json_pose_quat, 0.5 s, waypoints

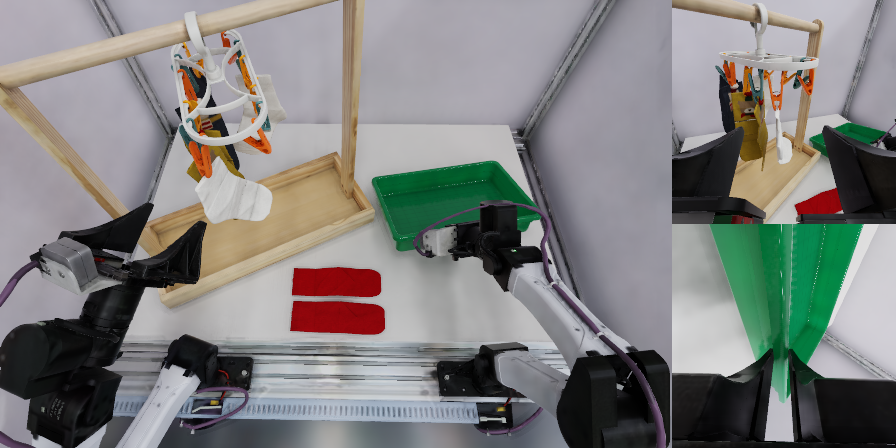R 320 -295 120, 68 14 -72, 71 14 69, 15. L 142 253 436, 88 -32 37, -37 -93 8, 86. Camera -121 8 864, 51 2 -86, 2 -100 -1
{"right": {"position": [0.320, -0.295, 0.120], "rotation": [0.236, 0.590, 0.715, 0.290], "gripper": 0.015}, "left": {"position": [0.142, 0.253, 0.436], "rotation": [0.179, 0.558, -0.072, 0.807], "gripper": 0.086}}

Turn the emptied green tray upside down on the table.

{"right": {"position": [0.361, -0.288, 0.228], "rotation": [0.209, 0.626, 0.714, 0.234], "gripper": 0.000}, "left": {"rotation": [0.179, 0.559, -0.072, 0.807], "gripper": 0.087}}
